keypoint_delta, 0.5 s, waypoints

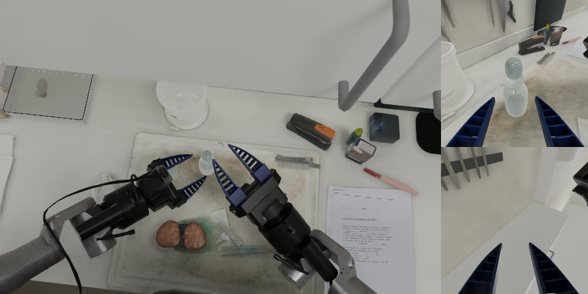R 10 721 208, -63 -39 67, -73 -1 -69, 40. L -65 913 233, 80 28 53, 55 0 -83, 62. Camera 986, 0 95 30, 100 0 0

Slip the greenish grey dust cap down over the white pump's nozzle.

R500500500503500503497500497 L492489496504499495499499503
